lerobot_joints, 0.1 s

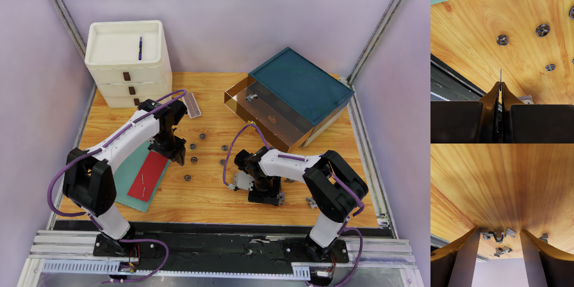R joints 44 100 53 -54 8 -36, 179 -196 11, -4 -22 -97, 99 -17 0, 54. L joints -27 96 80 -73 0 -87, 251 140 125, 1 0 -100, 86 -50 1, 0. Camera -164 1 957, 51 2 -86, 3 -100 -1
{"right_j1.pos": 43.6, "right_j2.pos": 99.6, "right_j3.pos": 53.5, "right_j4.pos": -54.3, "right_j5.pos": 7.6, "right_j6.pos": -35.7, "right_grip.pos": 63, "left_j1.pos": -26.6, "left_j2.pos": 95.9, "left_j3.pos": 79.7, "left_j4.pos": -73.3, "left_j5.pos": -0.1, "left_j6.pos": -86.5, "left_grip.pos": 1}

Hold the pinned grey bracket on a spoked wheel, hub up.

{"right_j1.pos": 43.6, "right_j2.pos": 99.8, "right_j3.pos": 52.4, "right_j4.pos": -53.7, "right_j5.pos": 7.5, "right_j6.pos": -36.4, "right_grip.pos": 49, "left_j1.pos": -26.6, "left_j2.pos": 95.9, "left_j3.pos": 79.7, "left_j4.pos": -73.3, "left_j5.pos": -0.1, "left_j6.pos": -86.5, "left_grip.pos": 0}
